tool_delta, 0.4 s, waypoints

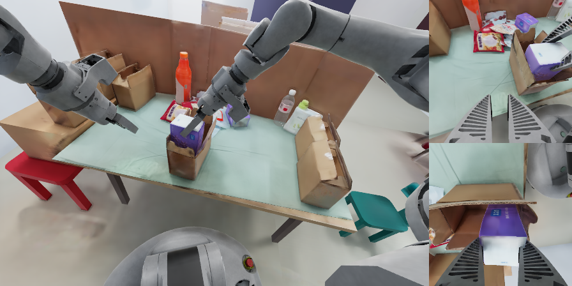R -40 381 472, -51 85 13, -31 -4 -95, 75. L -224 367 423, 23 85 48, 90 0 -43, 34. Base. Head -15 45. Camera 603, 8 69 72, 99 -12 0

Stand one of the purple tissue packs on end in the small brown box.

R526501544492501505461 L500500500500500500501 B500500500 E500500
